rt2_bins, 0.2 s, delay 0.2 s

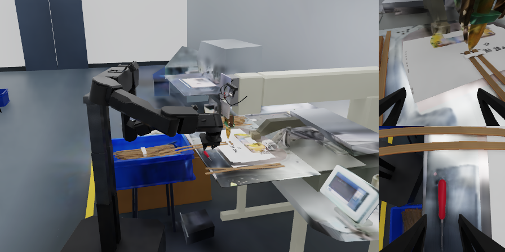R 493 -69 58, -15 47 -87, 93 36 3, 43. L 446 235 67, 92 1 -38, 1 -100 0, 99. Camera 559 -1705 776, -9 93 -34, 99 10 0

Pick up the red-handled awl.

0 128 126 127 127 128 128 146 128 128 128 128 128 128 2
